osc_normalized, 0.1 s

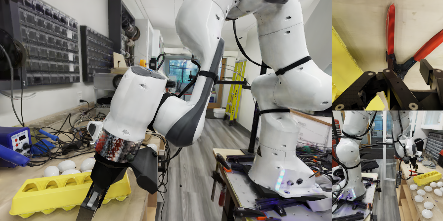R 541 269 67, 36 6 -93, -9 100 2, 44. Camera 368 566 383, 5 -98 -21, -100 -6 5

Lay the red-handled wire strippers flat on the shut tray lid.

[0.011, -0.012, -0.006, 0.000, 0.000, 0.000, -0.20]
